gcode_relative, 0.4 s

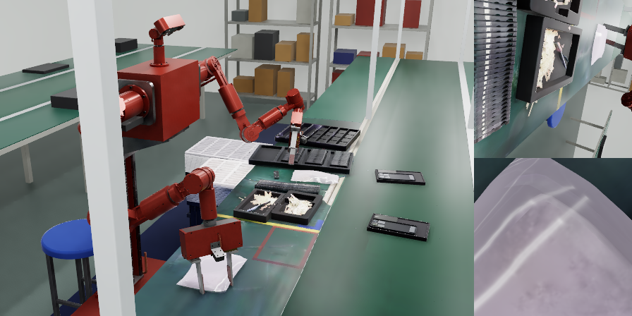R 415 -516 15, 15 -15 -98, -69 -73 0, 79. L 416 296 120, 15 -90 -40, 14 -38 91, 82. Camera 896 -1679 841, -32 88 -34, 94 34 0

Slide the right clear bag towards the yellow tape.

T1 G91 G1 X-17.6 Y4.0 Z-0.1 A0.6 B0.9 C-3.5 S79.7
T2 G91 G1 X-4.5 Y-14.8 Z0.9 A-1.8 B-0.3 C-2.8 S80.6
